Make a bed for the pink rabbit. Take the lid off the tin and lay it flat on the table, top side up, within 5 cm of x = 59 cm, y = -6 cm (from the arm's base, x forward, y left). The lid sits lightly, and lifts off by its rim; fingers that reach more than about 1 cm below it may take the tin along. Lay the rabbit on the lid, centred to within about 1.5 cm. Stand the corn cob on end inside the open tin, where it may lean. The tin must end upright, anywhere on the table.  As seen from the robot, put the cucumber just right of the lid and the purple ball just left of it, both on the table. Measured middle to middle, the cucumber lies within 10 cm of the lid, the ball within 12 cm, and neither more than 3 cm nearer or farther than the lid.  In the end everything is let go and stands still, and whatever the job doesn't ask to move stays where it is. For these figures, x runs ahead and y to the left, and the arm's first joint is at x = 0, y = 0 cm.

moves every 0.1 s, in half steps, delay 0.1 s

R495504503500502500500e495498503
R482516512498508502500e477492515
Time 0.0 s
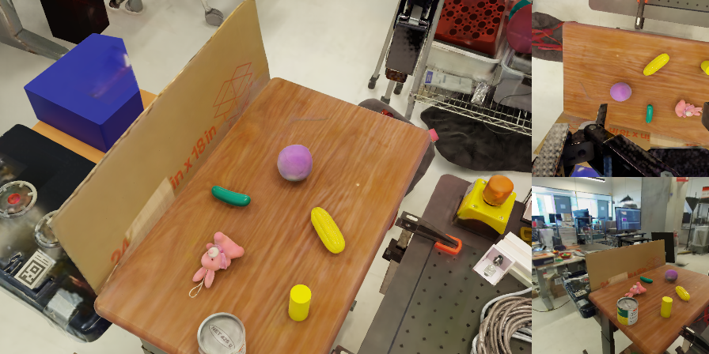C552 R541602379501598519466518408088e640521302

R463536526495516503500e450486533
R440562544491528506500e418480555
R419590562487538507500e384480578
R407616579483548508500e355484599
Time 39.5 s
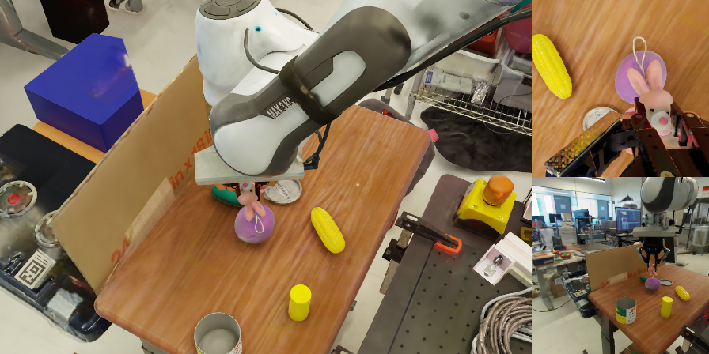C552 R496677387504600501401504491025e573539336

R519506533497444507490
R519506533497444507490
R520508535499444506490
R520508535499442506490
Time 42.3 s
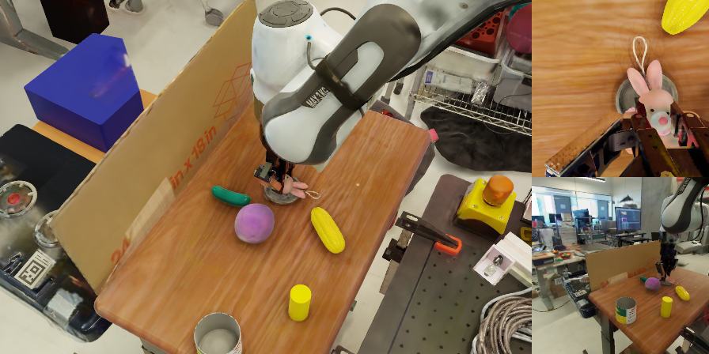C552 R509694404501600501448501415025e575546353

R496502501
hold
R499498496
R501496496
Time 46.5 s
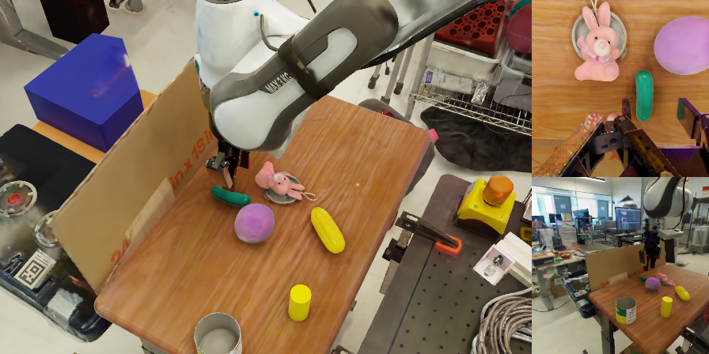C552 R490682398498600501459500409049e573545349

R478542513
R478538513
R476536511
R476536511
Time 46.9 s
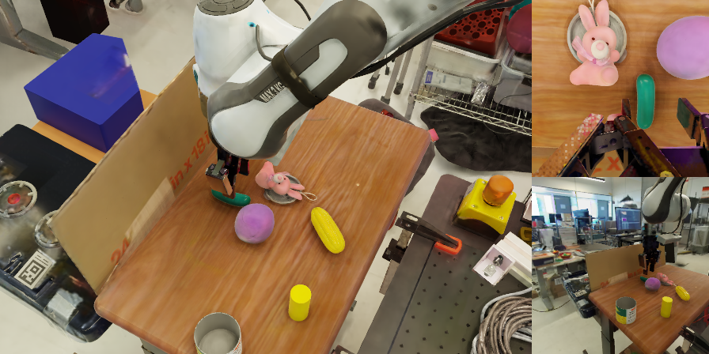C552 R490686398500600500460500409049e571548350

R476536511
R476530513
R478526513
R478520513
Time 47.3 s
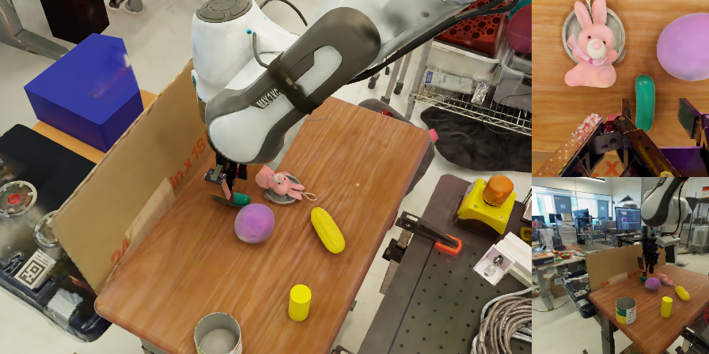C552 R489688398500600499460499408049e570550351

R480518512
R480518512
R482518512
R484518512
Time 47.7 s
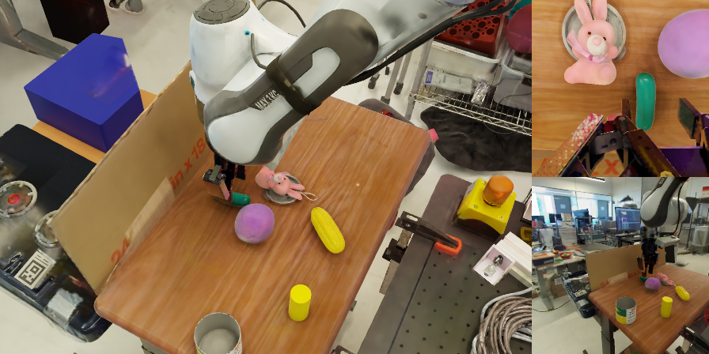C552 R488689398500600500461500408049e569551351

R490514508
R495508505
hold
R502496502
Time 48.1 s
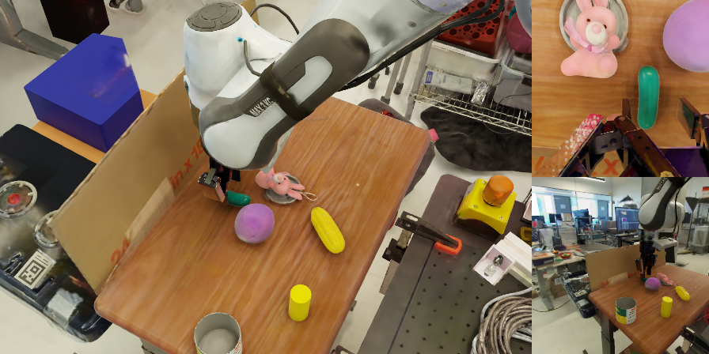C552 R487691399500600501461501408049e567553352

R504494501
R504494499
R503496497
R503496495
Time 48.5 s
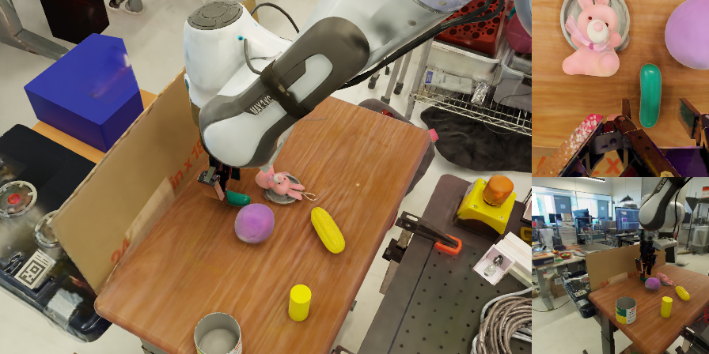C552 R486691400500600501461501408049e568553353

R503496495
R503496497
R506496499
R506496499
R502500498500486498500
R499506496500472498500
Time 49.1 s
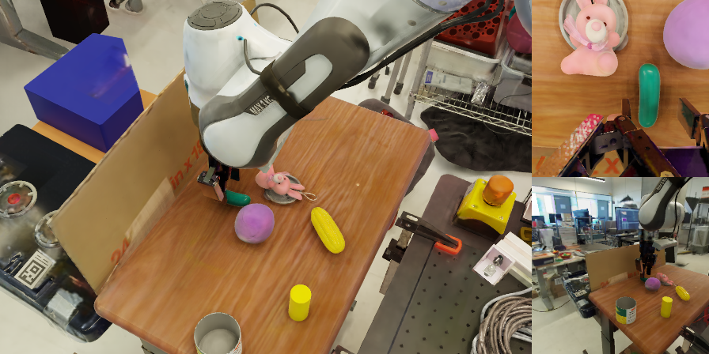C552 R486691400500600501461501408050e568553353

R499518496500472498500
R501532496500478498500
R505542497498486498500
R505548497498492500500
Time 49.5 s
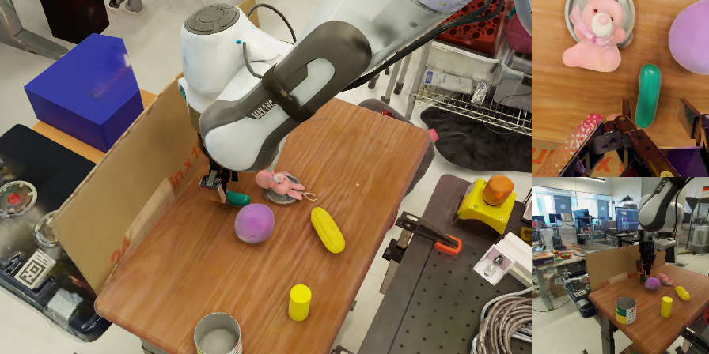C552 R486692399501600502470502404050e568554353

R502540498498494502500
R498528500498494502500
R497518503498494502500
R495512503
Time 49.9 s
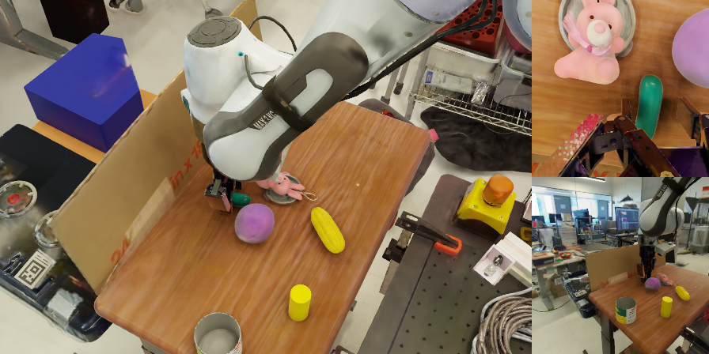C552 R488696398502600501472501404050e567556354

R495510503
R495510503
R495510503500496502460
R495510503500498502460
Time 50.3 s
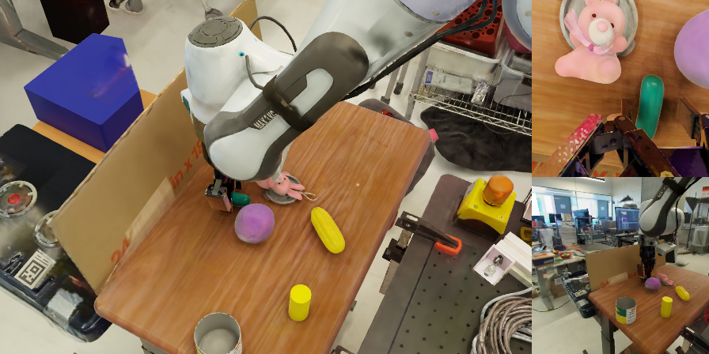C552 R488696398501600501473501404048e567556354

R494508501500500502460
R496504501500500500464
R496500501500500500474
R498500500500500500481
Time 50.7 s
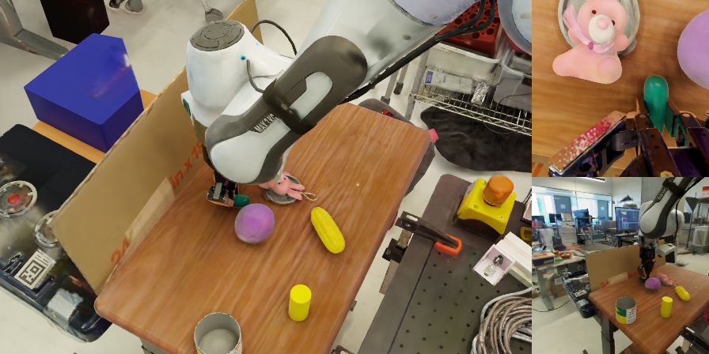C552 R487697398500600501474501403019e566557354

R498500500500500500482
R500500500500500500482
R500500500500500500482
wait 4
R505482497
R511466494
R505442497
R502422498
R505430495
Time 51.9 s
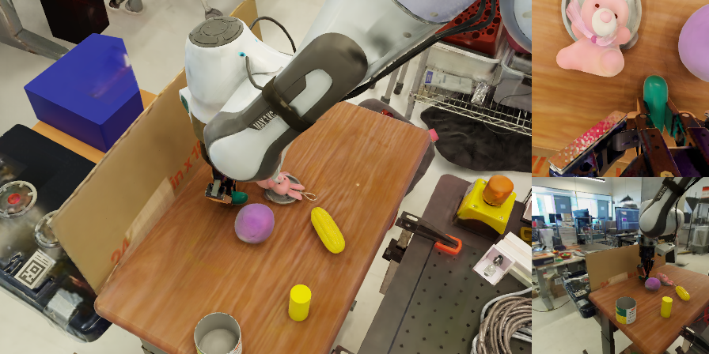C552 R486695399499600502474501403019e567556354

R512446491
R518466488
R520482488495502495490
R522486487495502495490
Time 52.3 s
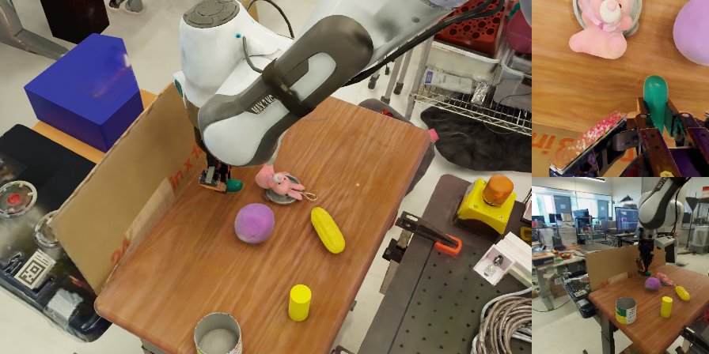C552 R484689400498600503474502403019e568553353

R520486488495502497490
R516486488
R512486491
R510490492
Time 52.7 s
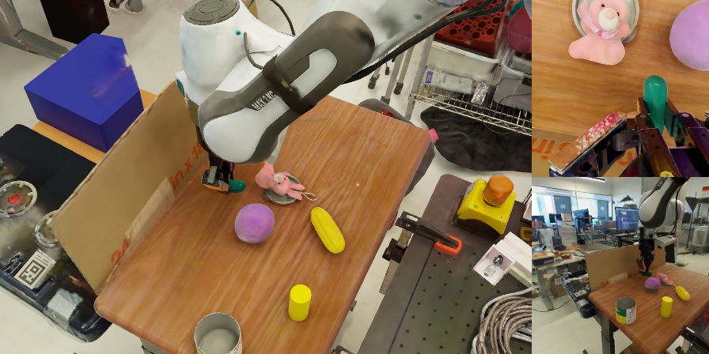C552 R486688399500600501474501404018e569552353

R507494494
R503498497
hold
hold
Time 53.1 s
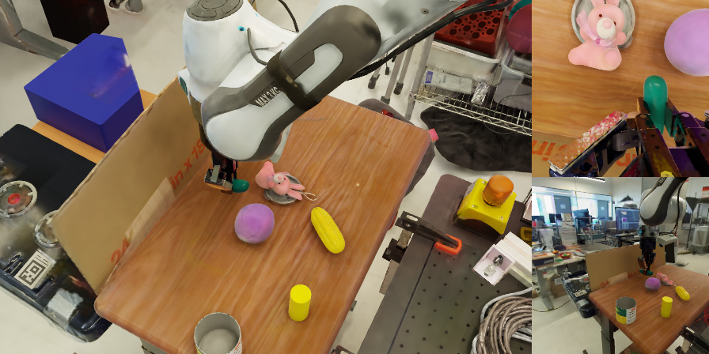C552 R487687398500600500473500404018e570550352

R497504503
R497502503
R497502503
R497502503
R496502501
R496502501
R496502501
R503466505
R510430510500502500490
R534424525500508500490
R561430534500514498490
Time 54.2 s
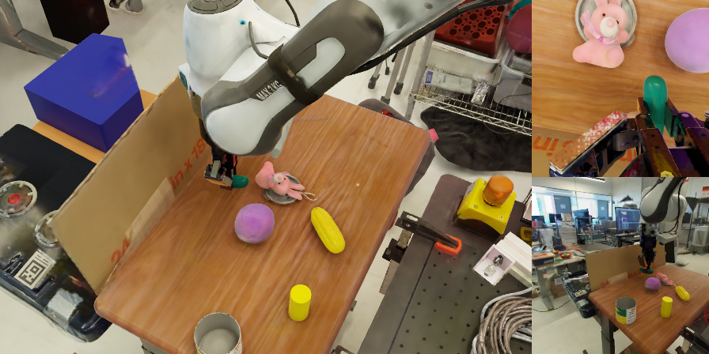C552 R487684400499600501473501404018e571549352

R568452530500514498490
R580484532499516496490
R587506532499516496490
R578514530500516498490
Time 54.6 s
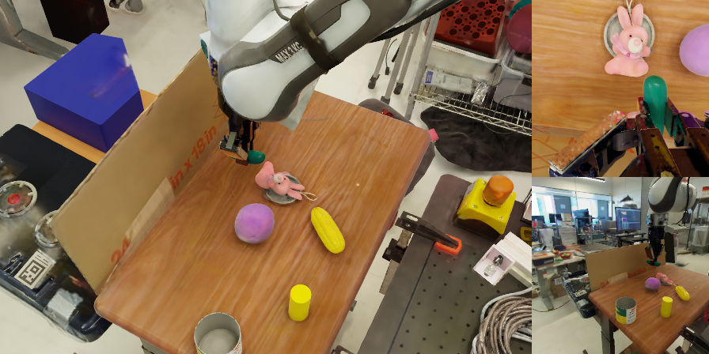C552 R495677406499600500466500406018e577544352

R575518535502516500490
R574520541502518502490
R565516537504516501490
R566524539504516501490
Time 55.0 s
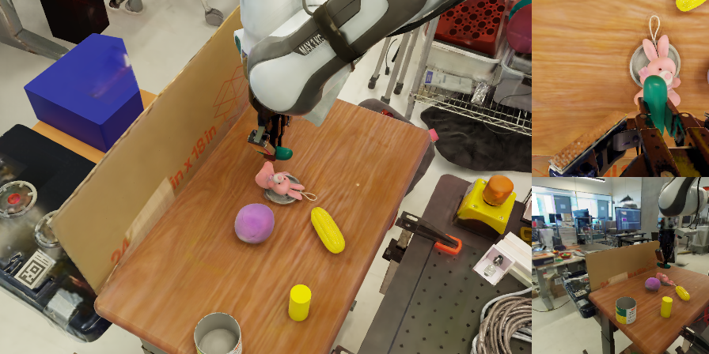C552 R507681411501600499458500409018e580543354

R564530539504516501490
R557532535502514502490
R541540530502510502490
R525546523502508502490
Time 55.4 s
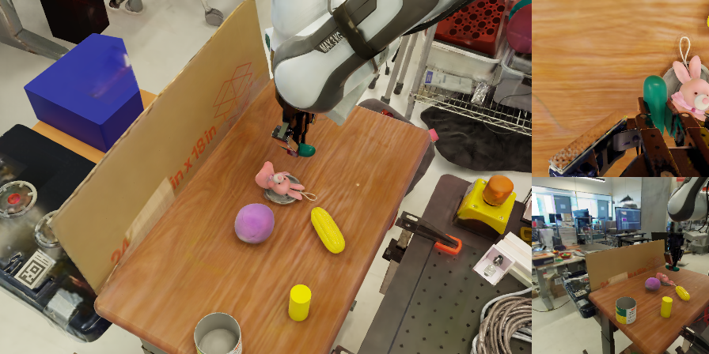C552 R517685417501600499451500413018e582543356

R512550518504504501490
R505548515
R501544514504502501490
R501536516
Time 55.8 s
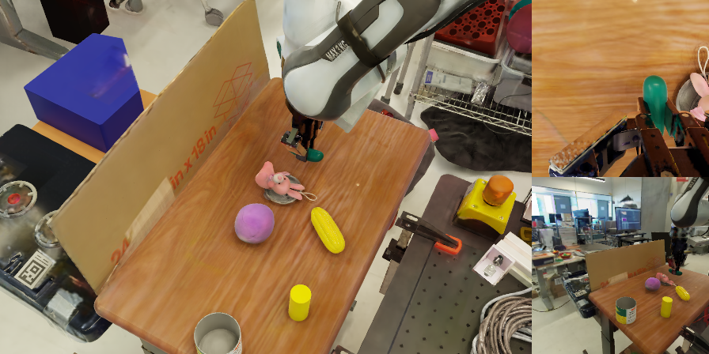C552 R520690418501600499449500414018e581545358

R499526516
R499524516
R497524515
R497526513
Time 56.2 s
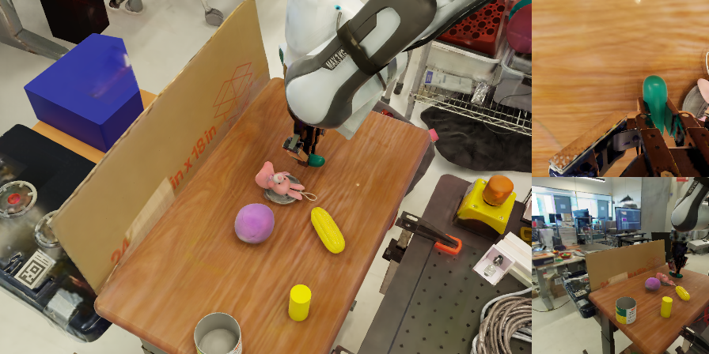C552 R521693418501600499449500414018e581547360

R499526513
R497522513
R497516513
R497512513
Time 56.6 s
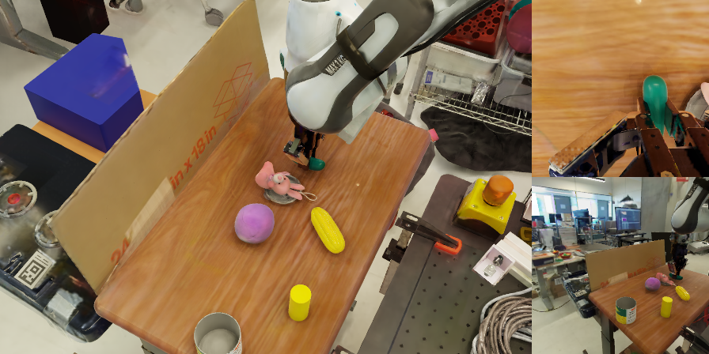C552 R521695418501600499449500414018e580548360

R495510515
R495510515
R495510515
R497510513502502502519
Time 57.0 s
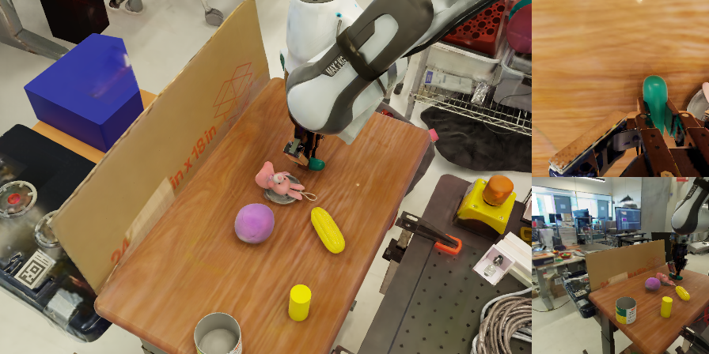C552 R521696418501600500449500414018e580548360

R496508509502502500519
R495504505502500500519
R495502503502500500511
R494500501
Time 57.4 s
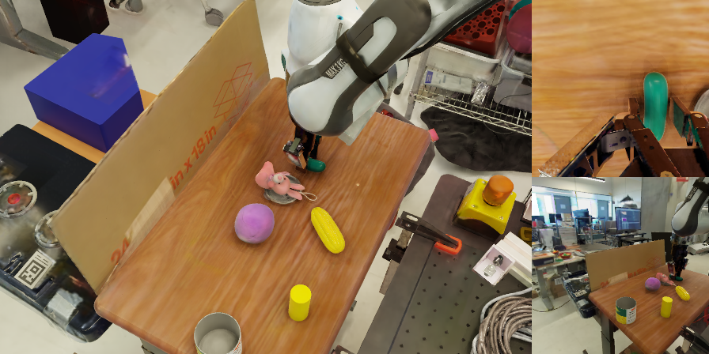C552 R521697419500600500448500414037e579549361

hold
hold
hold
hold
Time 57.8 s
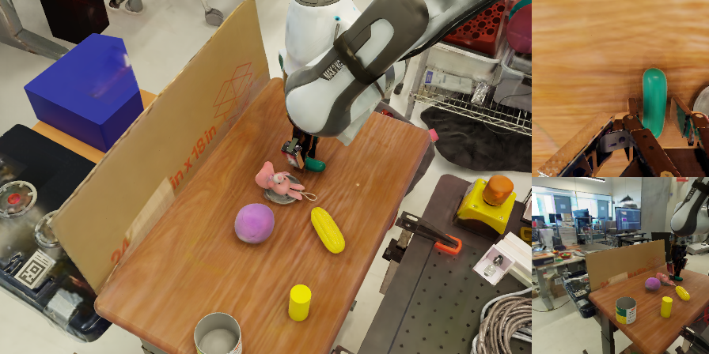C552 R520697420500600501449501414037e579550361

hold
hold
hold
hold
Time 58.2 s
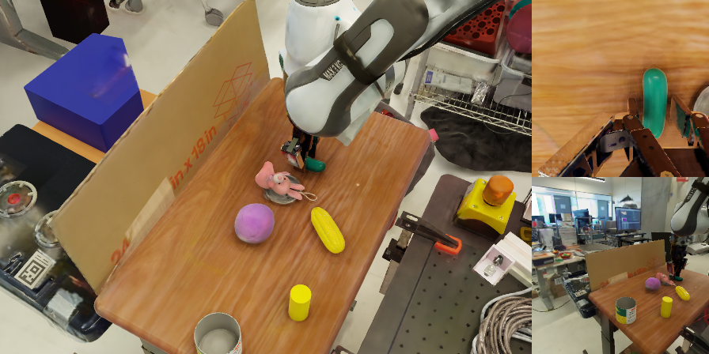C552 R520697420500600501448501415037e579549360

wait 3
R504460489497506495500
R506422480494510491500
R512410459486520481500
R516408441480526474500
R517430429475532471500
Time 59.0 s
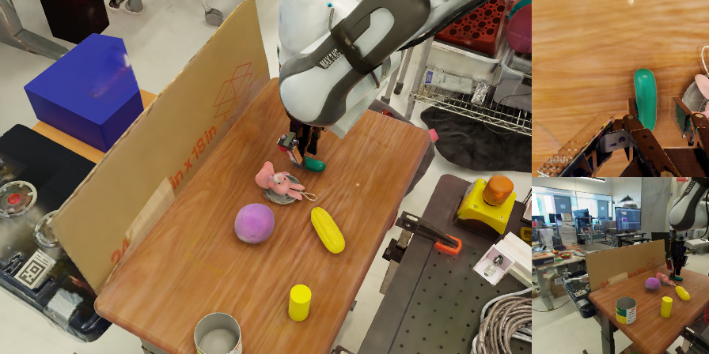C552 R520691417505600497443501418037e579547358

R518456422473536469500
R518480421471538469523
R516494423469538472523
R513502426468538474519
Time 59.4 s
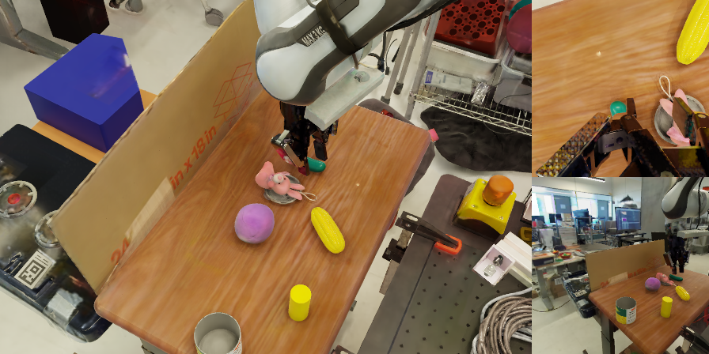C552 R523684404521596481428502431050e578545355

R509508427464538475510
R504506450474528483500
R498506453475526487500
R499502455475524487500
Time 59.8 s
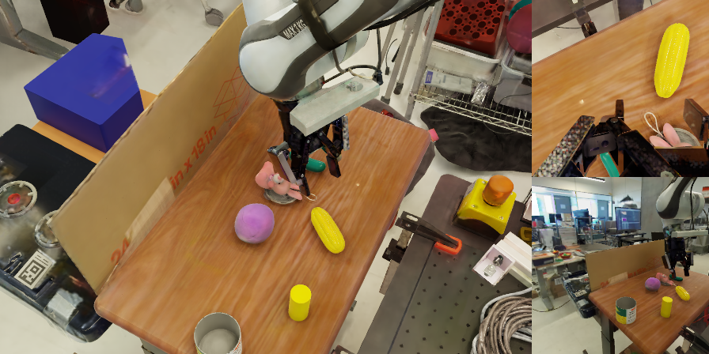C552 R525686396527591467419503442060e576548356

R498498453473524487500
R497496466478518492500
R496496472481516496500
R496494474481516496500
